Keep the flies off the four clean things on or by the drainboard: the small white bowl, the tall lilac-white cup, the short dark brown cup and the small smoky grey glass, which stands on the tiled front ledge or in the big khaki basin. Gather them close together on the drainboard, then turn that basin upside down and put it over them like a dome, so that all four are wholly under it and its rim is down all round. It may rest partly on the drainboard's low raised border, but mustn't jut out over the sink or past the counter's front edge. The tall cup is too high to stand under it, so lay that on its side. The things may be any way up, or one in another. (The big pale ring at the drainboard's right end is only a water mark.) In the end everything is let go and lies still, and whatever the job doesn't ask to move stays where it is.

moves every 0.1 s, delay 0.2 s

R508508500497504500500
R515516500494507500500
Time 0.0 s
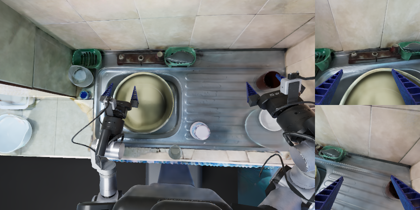C584 R581666287480556581597498526104e607670190 L447697289515525596599499485103e432693158

R526528500488513500500
R534537500485517501500e512485501
R538541500483518501500e513481503
R542545499482520500500
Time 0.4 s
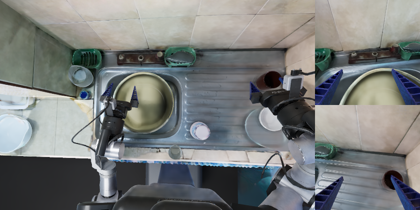C584 R590676287493567574600502508104e608668191 L447697289515525596599499485103e432693158

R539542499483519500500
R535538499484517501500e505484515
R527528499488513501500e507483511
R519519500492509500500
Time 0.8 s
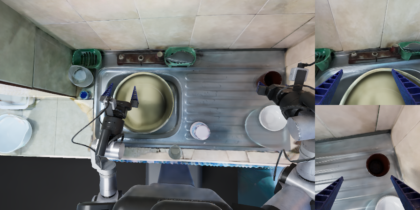C584 R607693286510583555598502480104e610662195 L447697289515525596599499485103e432693158

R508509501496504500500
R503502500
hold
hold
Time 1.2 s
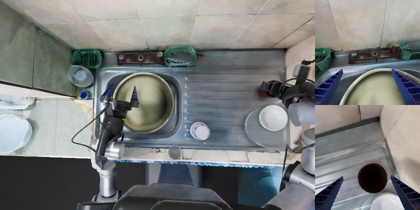C584 R611698286514587548596500472104e611659198 L447697289515525596599499485103e432693158

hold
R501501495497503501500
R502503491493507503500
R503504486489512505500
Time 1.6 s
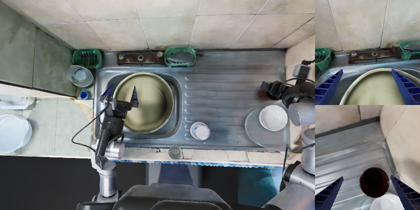C584 R611698285514587546596500471104e611658199 L447697289515525596599499485103e432693158

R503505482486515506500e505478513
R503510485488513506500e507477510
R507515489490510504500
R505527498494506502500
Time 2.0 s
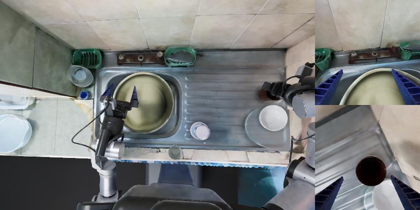C584 R613701279514595528588501453104e611654203 L447697289515525596599499485103e432693158

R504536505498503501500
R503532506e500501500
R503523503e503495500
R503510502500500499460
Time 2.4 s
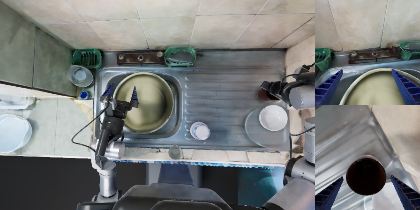C584 R614713279513597522586501449104e611654205 L447697289515525596599499485103e432693158

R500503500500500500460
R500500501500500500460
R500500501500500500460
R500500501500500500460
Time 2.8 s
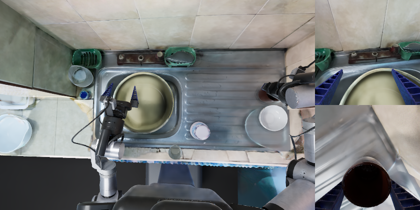C584 R615715280514597522586500448079e611653204 L447697289515525596599499485103e432693158

R500500501500500500460
hold
R499500500
hold
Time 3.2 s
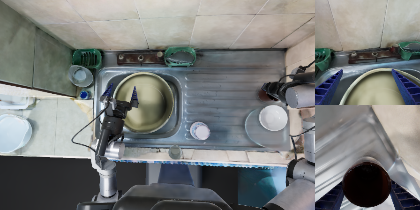C584 R615715280514597522586500448079e611652205 L447697289515525596599499485103e432693158

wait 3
R495490500
R491480500
R473478503502499500490
R458482504503499500490
R444489504503499500490e495494512
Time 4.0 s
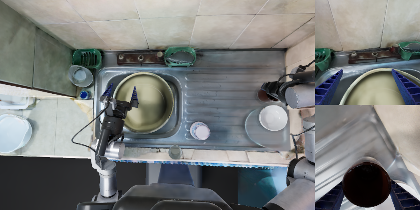C584 R612711279514597522585500448079e611652206 L447697289515525596599499485103e432693158

R440491503e493492516
R438495501
R438498501
R438503500
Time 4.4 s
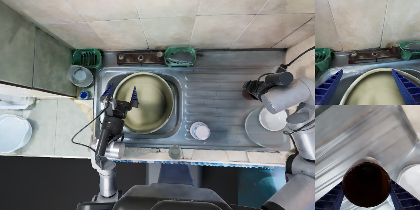C584 R589707280514596524585501447079e608651211 L447697289515525596599499485103e432693158

R438505500499498500490e474499527
R445506499e477493525
R454505500499499500490
R472511500
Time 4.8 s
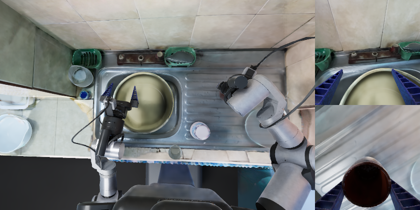C584 R561709280513596523586501448079e597654221 L447697289515525596599499485103e432693158

R487517500
R497514501e503491502
R498509499e506485503
R504503502
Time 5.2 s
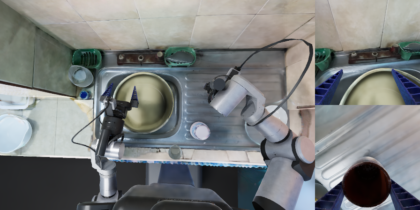C584 R552715279512597522586501449079e592654225 L447697289515525596599499485103e432693158

R501503500
R500502501500500500515
R501501501500500500515e502493502
R500500501500500500513e502493502
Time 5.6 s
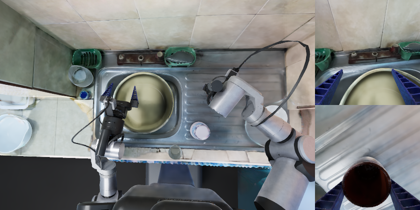C584 R553716280513597522586500448080e593651226 L447697289515525596599499485103e432693158

hold
hold
hold
hold
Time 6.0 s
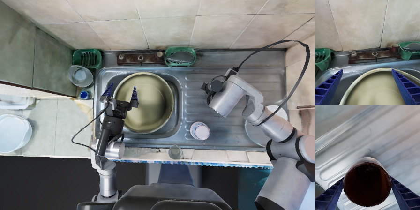C584 R553716280513597523586501449093e594650226 L447697289515525596599499485103e432693158

hold
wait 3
R497489495497499502500
R495478490493497503500
R487470475489494504511
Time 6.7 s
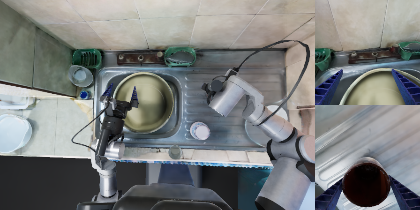C584 R553715279512597520586500449093e594648227 L447697289515525596599499485103e432693158

R479469459486493506511e503477506
R475469451483491508506e503475506
R477469450482491507500
R479471450482491507500
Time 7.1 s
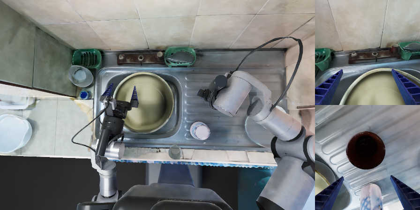C584 R545702263501600500591499458103e594642229 L447697289515525596599499485103e432693158

R478472453482490508500
R484480465486492507500e498487504
R490486476490495505500e501486502
R497494489495498501500
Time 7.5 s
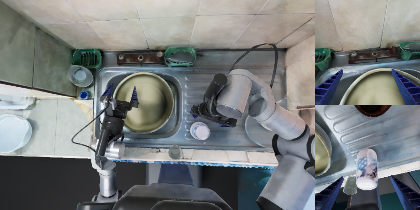C584 R536692244492596474596500471103e593638231 L447697289515525596599499485103e432693158

R499499498
hold
hold
hold
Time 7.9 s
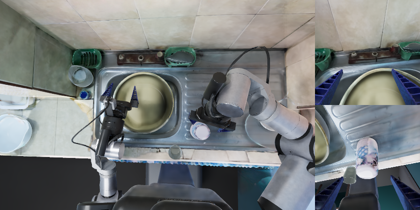C584 R535690241491595470596500472103e593637231 L447697289515525596599499485103e432693158

R499513497
R499525493
R498541486500499500500
R496549484e508510492
R497540484e506503495
R501527490
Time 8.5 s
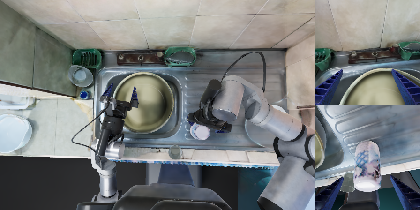C584 R533705237491595470596501473103e594640229 L447697289515525596599499485103e432693158

R500512495500500500460
R500504497500500500460
R500500500500500501460
R500500500500500500460
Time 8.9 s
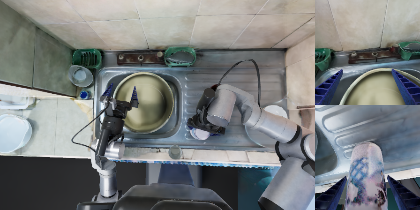C584 R534712235492595470596500473074e595642228 L447697289515525596599499485103e432693158

R500500500500500500460
R500500500500500500460
hold
hold
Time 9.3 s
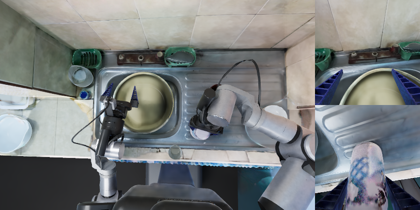C584 R534711235492595470596500473074e597640227 L447697289515525596599499485103e432693158

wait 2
R505489501502500500490
R511478501504500500490
R524465507510499499490
R534459511514498498490
R545469520518498497490e534459469
R552483526521498497490e536463459
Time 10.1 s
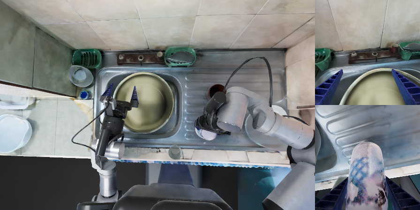C584 R543699237493598482596502474074e604632221 L447697289515525596599499485103e432693158

R556499531522499497490
R554508531521498498490
R554513531522499497490
R553513531523499497490
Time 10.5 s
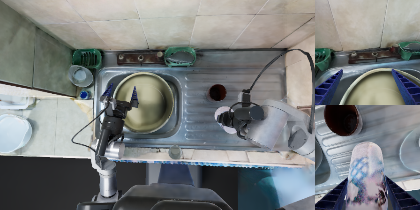C584 R565697251497599514597506479074e616619204 L447697289515525596599499485103e432693158

R552515529524498497490
R552517528526498496490
R543518521526498496490
R535519516526497496490
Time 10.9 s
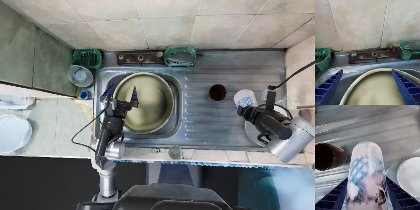C584 R585701265501588547598508483074e621611188 L447697289515525596599499485103e432693158

R517519509527496496490
R507520504531495495490
R480521492534493495490e509555496
R457520481536492496490e508579492
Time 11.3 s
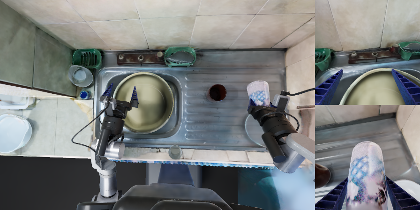C584 R598706272506568573599505487074e622612183 L447697289515525596599499485103e432693158

R436517472539491498490e502601484
R425512466540492499490e492614474
R437514469533495501490e486601474
R454518473524498502490e482581476
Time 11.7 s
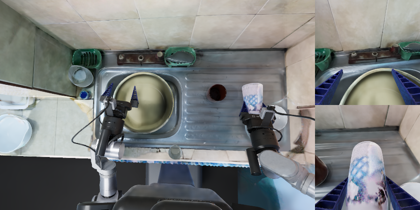C584 R591713269505547588600498495074e623628182 L447697289515525596599499485103e432693158

R477517482511500502490e486546485
R497513493
R503503501
R500503501
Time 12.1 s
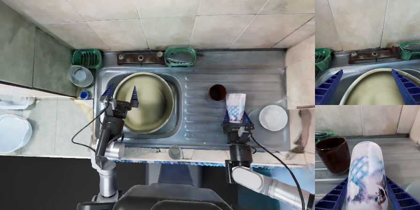C584 R576720262501524597600500499074e619653176 L447697289515525596599499485103e432693158

R500502500500500500522
R500502500500500500522
R500502500500500500518
hold
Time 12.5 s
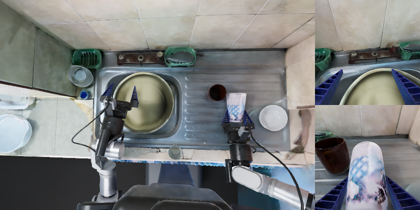C584 R577720262501523597600500499092e619654176 L447697289515525596599499485103e432693158

hold
hold
hold
hold
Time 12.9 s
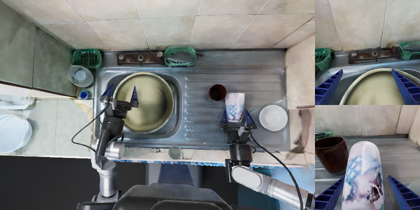C584 R576720262501523597600500499094e619652176 L447697289515525596599499485103e432693158

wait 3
R503488499
R505477498
R515465501498501499500
R523457505496501499500
R535470515494500498460
R543488522491499496460
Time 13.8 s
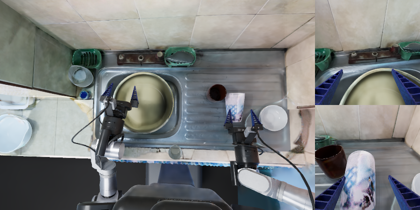C584 R583708262502526596600499498094e622640177 L447697289515525596599499485103e432693158

R544501521488500494466
R539507518486500494486
R528508507481500492495
R521504499477501490500
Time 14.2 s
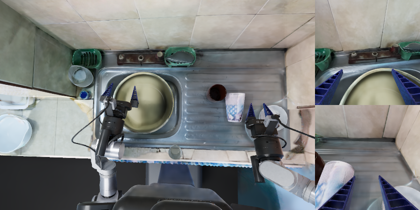C584 R599709269504544590600493499048e624620180 L447697289515525596599499485103e432693158

R507499491476500492500
R502496486474500491500
R496495481472499491500
R493494476469499490500
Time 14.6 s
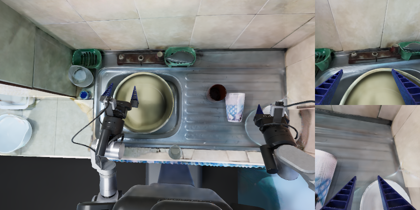C584 R606711265513570570598480502048e623611182 L447697289515525596599499485103e432693158

R489493471466499490500
R484493467465499490500
R483491468467499491500e498538534
R486491476474499492500e493538536
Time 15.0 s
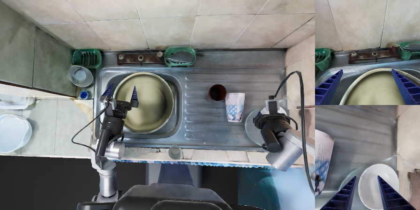C584 R605710254525590536594469512048e622615188 L447697289515525596599499485103e432693158

R492494485483500494500
R494496489488500496500
R498498494494500498500
R499499499
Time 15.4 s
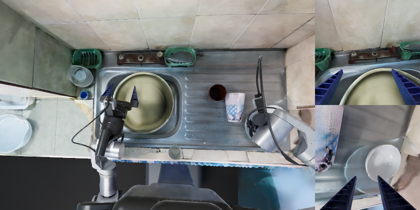C584 R600708246533594509591466522048e620626199 L447697289515525596599499485103e432693158

hold
hold
R505507501
R510515503
R513526503
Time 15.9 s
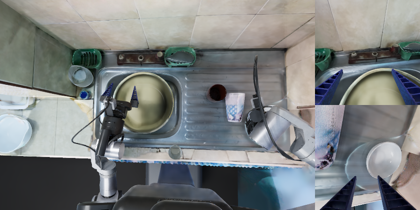C584 R601708246533594509591466523048e619628200 L447697289515525596599499485103e432693158

R514532503
R511527500
R507518499
R503508500500500500460
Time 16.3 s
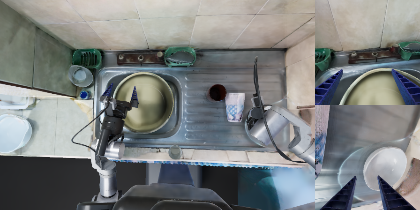C584 R605718248533594509591466523048e619631200 L447697289515525596599499485103e432693158

R501503499500500500460
R500501500500500500467
R500500500499500500487
hold
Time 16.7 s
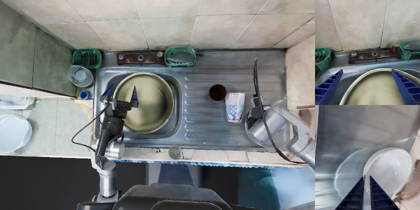C584 R606721248533594508591465523004e619632200 L447697289515525596599499485103e432693158

hold
hold
R500494499
R500487499
R501482501
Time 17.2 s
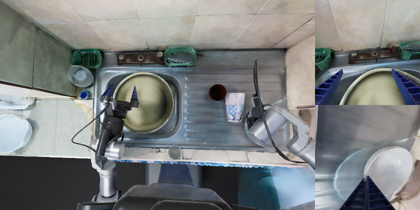C584 R606721248533594507591466523004e619632200 L447697289515525596599499485103e432693158

R501481502
R501488502
R501495502
R501498501
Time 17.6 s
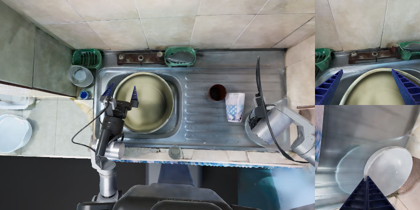C584 R606715248533594507591466523004e620629199 L447697289515525596599499485103e432693158

hold
hold
hold
hold
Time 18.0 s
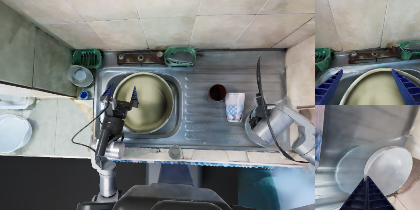C584 R606715248533594508591466523004e620629200 L447697289515525596599499485103e432693158

R488494497501500500497
R477489494
R457483492502499500497
R445478490503499499497
R436477491503498500497
R435478492503498500497e469499546
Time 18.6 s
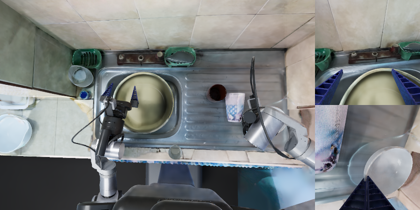C584 R591708244535593509591464521004e615630207 L447697289515525596599499485103e432693158

R434483497502498500497e459483554
R435487501502498499497
R437501510500498500497
R440513518498498500497
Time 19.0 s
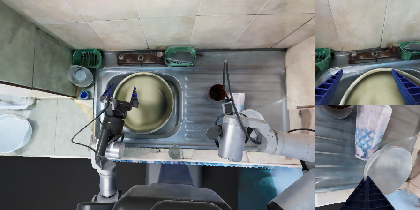C584 R567701242534593512591464520004e603631223 L447697289515525596599499485103e432693158

R451530519497501500497
R461541519497501500497e457512517
R479541510e474506509
R494534505
